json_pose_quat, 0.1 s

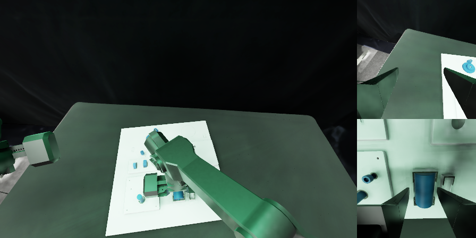R 282 7 35, -2 -1 -100, 20 -98 1, 48. L 294 355 240, 69 25 -68, 34 -94 0, 78. Camera 151 -14 558, 63 6 -78, 9 -100 -1
{"right": {"position": [0.282, 0.007, 0.035], "rotation": [0.005, 0.995, 0.099, -0.009], "gripper": 0.048}, "left": {"position": [0.294, 0.355, 0.240], "rotation": [0.068, -0.903, -0.158, -0.394], "gripper": 0.078}}

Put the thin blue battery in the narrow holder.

{"right": {"position": [0.282, 0.007, 0.043], "rotation": [0.004, 0.995, 0.098, -0.010], "gripper": 0.047}, "left": {"rotation": [0.069, -0.903, -0.157, -0.394], "gripper": 0.080}}
